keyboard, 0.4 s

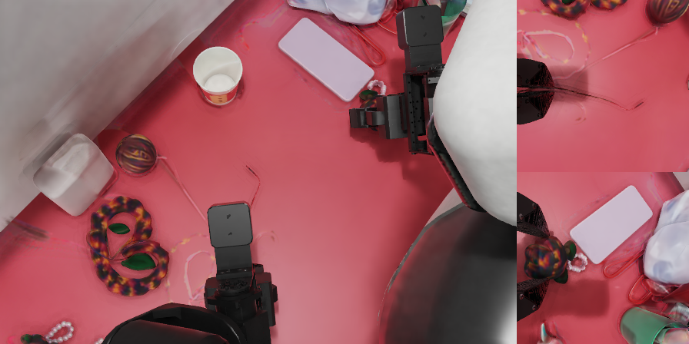R 181 925 353, -11 93 36, 99 6 14, 52. L -22 930 122, 0 92 39, 100 -3 9, 1. Camera 953, 0 96 27, 100 0 0

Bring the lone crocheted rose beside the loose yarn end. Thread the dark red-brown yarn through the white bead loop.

R> a2 r18 s3 k3 q4 j4 x40 L> a1 r20 s2 k1 q4 l2 x1
